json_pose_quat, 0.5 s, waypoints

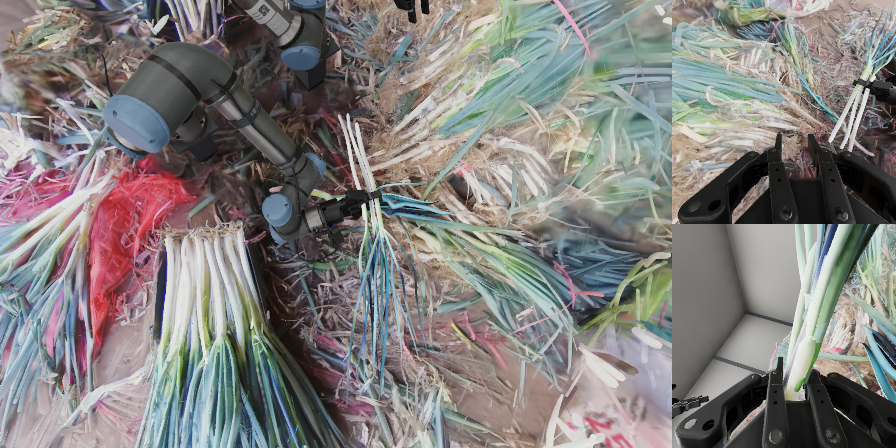R 628 44 346, 34 93 15, 31 4 -95, 22. L 375 329 617, 50 2 -86, 1 -100 -1, 36. Camera 779 -277 1342, -16 17 -97, 62 79 4
{"right": {"position": [0.628, 0.044, 0.346], "rotation": [0.722, -0.651, 0.023, -0.233], "gripper": 0.022}, "left": {"position": [0.375, 0.329, 0.617], "rotation": [0.008, -0.965, -0.005, -0.262], "gripper": 0.036}}

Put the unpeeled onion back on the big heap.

{"right": {"position": [0.665, -0.038, 0.368], "rotation": [0.720, -0.643, 0.041, -0.257], "gripper": 0.021}}
